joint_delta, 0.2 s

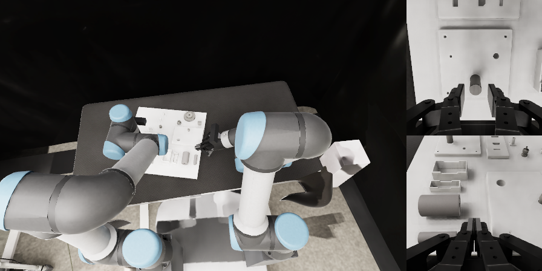R joints -186 -68 140 -170 -39 -80, 438 29 52, 18 77 -62, 98 -22 0, 1. L joints -190 -85 128 -132 -90 3, 441 305 83, 0 0 -100, -23 -97 0, 28. Camera -118 43 1085, 51 -3 -86, -10 -99 -2

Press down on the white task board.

R499516501483500499499 L500500500500500500499
